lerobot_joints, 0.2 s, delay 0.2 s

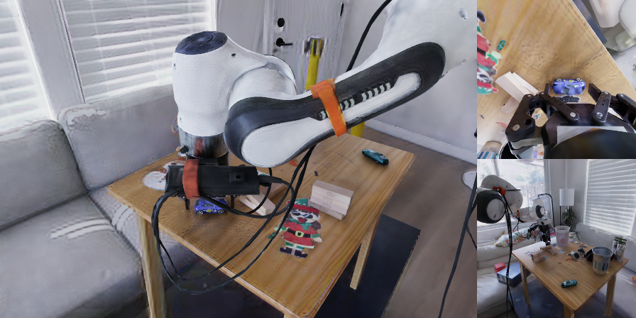R joints 3 27 21 -90 -24 117 86, 667 201 8, 13 -16 -98, 79 61 0, 86. Camera 332 591 434, 48 -70 -52, -82 -57 1
{"j1.pos": 3.0, "j2.pos": 27.3, "j3.pos": 21.1, "j4.pos": -90.5, "j5.pos": -24.5, "j6.pos": 117.5, "j7.pos": 85.9, "grip.pos": 97}

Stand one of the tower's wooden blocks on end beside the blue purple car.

{"j1.pos": 2.4, "j2.pos": 22.5, "j3.pos": 23.1, "j4.pos": -89.2, "j5.pos": -24.1, "j6.pos": 112.8, "j7.pos": 81.1, "grip.pos": 94}
